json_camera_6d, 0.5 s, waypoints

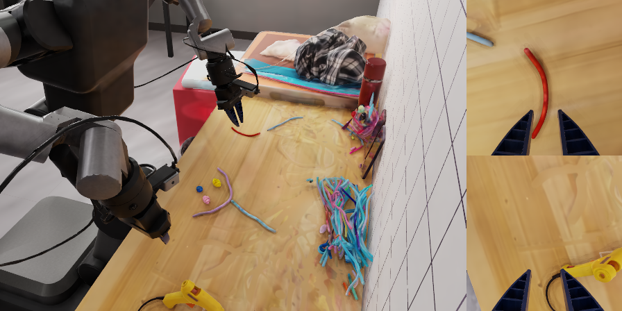R -158 175 877, 20 58 79, 81 35 -46, 29. L 17 -119 1441, 30 85 44, -49 53 -69, 24. Camera 831, -1 -80 -61
{"right": {"position": [-0.158, 0.175, 0.877], "rotation": [0.547, -0.732, 0.406, 0.813, 0.350, -0.464], "gripper": 0.029}, "left": {"position": [0.017, -0.119, 1.441], "rotation": [0.819, 0.008, -0.574, -0.489, 0.533, -0.691], "gripper": 0.024}}

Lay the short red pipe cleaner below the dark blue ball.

{"right": {"position": [-0.159, 0.175, 0.877], "rotation": [0.547, -0.732, 0.406, 0.814, 0.351, -0.463], "gripper": 0.028}, "left": {"position": [0.029, -0.084, 1.460], "rotation": [0.808, 0.009, -0.589, -0.504, 0.527, -0.684], "gripper": 0.024}}
